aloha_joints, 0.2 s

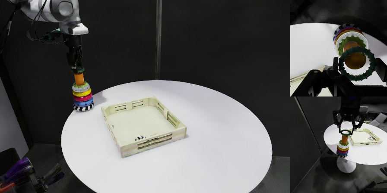R joints 42 22 -9 -104 7 126 72, 536 357 211, -1 3 -100, 67 74 1, 65. Camera 183 -484 522, 60 64 -47, 73 -68 0
[0.725, 0.384, -0.162, -1.815, 0.124, 2.200, 1.252, 0.74]

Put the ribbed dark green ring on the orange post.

[0.722, 0.413, -0.158, -1.826, 0.132, 2.242, 1.244, 0.48]
